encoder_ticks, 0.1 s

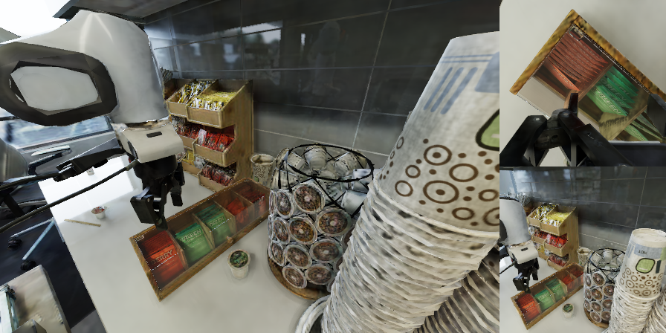R joints -10 -19 -12 -146 -3 127 39, 390 -157 133, 0 2 -100, 86 50 1, 69. Camera 251 -486 414, 70 53 -47, 59 -81 -2
1929,1830,1912,392,2009,3494,2494,69

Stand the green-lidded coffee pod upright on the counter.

1902,1911,1887,462,2000,3511,2507,68
